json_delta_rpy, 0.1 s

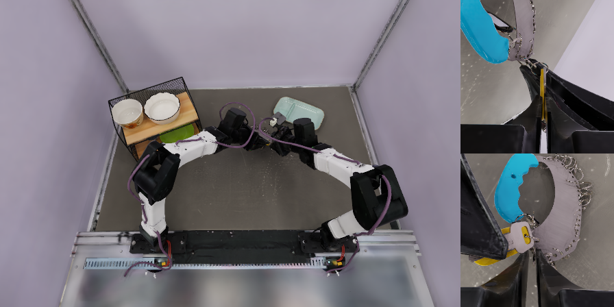R 355 -126 99, 58 58 -56, 71 -71 0, 9. L 348 -92 132, 36 -70 -62, 46 -44 77, 4. Camera -165 16 960, 49 3 -87, 0 -100 -3

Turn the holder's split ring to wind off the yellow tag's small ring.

{"right": {"position": {"x": 0.3, "y": 0.6, "z": 0.1}, "rotation": {"roll": 0.1, "pitch": -0.1, "yaw": 0.1}}, "left": {"grip": 0.00}}
